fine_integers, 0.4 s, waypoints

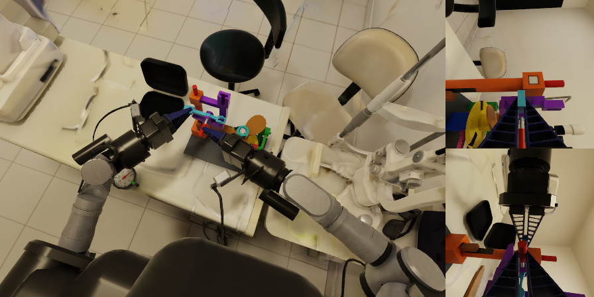R 391 125 207, 25 96 -11, 0 11 99, 11. L 437 190 208, 86 -51 -1, 0 -2 100, 10. Camera 163 0 786, 32 10 -94, 31 -95 0
39093,12518,20724,2404,21953,19620,1147,43650,18978,20827,14388,7976,8154,1000

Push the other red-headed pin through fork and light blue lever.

39884,12428,20718,2501,21901,19612,0,43643,18952,20817,14385,7971,8137,0
